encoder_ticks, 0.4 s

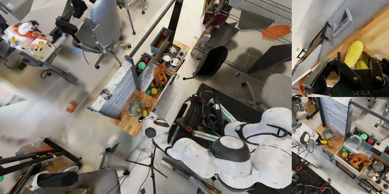R joints 59 73 -33 -95 23 162 70, 617 230 138, 29 -29 -91, 70 71 0, 60. Camera 558 315 1152, 14 -22 -96, -85 -53 0
2717,2875,1668,968,2311,3887,2844,60

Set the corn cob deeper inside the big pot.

2702,2897,1674,1001,2311,3885,2847,20
